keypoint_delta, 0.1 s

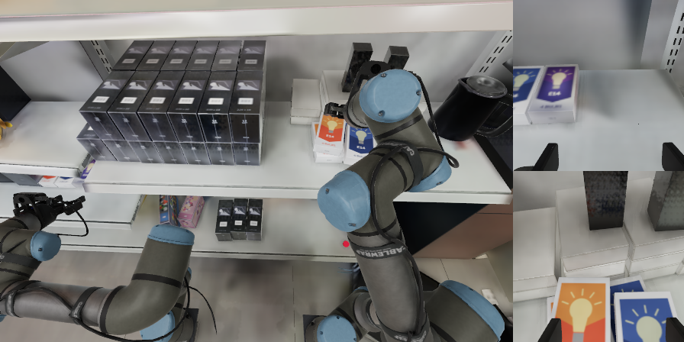R 244 436 513, 19 69 70, 96 1 -27, 88. L -727 763 472, 5 53 85, 100 -1 -6, 88. Camera 1187, -3 80 61, 100 3 0

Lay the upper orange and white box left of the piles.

R466519499500516484498515479
